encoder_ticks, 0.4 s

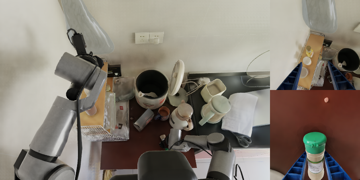R joints -57 -44 97 -85 131 -44 -29, 313 -166 19, 11 4 -99, -28 96 0, 36. L joints 7 166 33 -72 -49 -67 -134, 505 238 756, 67 23 -70, 32 -95 0, 56. Camera 71 44 1332, 47 0 -88, -3 -100 -2
1403,1544,3152,1081,3535,1543,1717,36,2130,3934,2421,1224,1493,1282,523,56

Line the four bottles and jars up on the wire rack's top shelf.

1341,1462,3115,949,3434,1491,1721,0,2130,3934,2421,1224,1493,1282,523,57
